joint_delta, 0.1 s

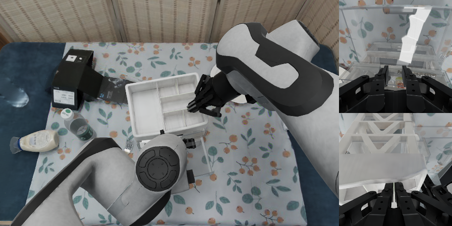R joints 15 7 -11 -125 45 119 12, 516 -82 230, -9 60 -79, -99 -17 -2, 3. L joints 25 -9 -60 -153 9 169 80, 421 -20 174, 37 -8 -92, -16 97 -15, 25. Camera 226 -13 864, 39 0 -92, -2 -100 -1

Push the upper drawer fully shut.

R500502499497493498506497 L549517468510547516475499
